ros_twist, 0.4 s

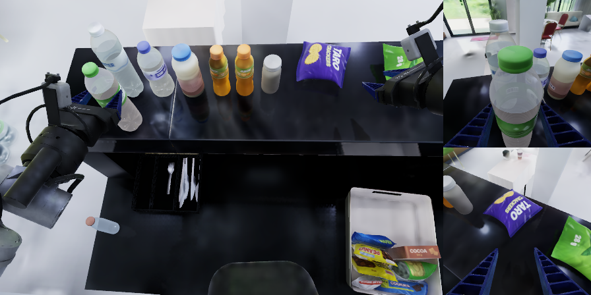R 525 -325 526, 71 34 -62, 43 -90 0, 56. L 526 283 566, 93 -25 -26, -26 -97 0, 63. Camera 141 -10 1099, 39 7 -92, -4 -100 -9

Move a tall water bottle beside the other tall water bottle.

right_twist: {linear: {x: 0.000, y: 0.000, z: 0.000}, angular: {x: 0.00, y: 0.00, z: 0.00}}
right_gripper: {position: 0.056}
left_twist: {linear: {x: 0.000, y: 0.002, z: 0.065}, angular: {x: -0.01, y: -0.01, z: 0.00}}
left_gripper: {position: 0.049}
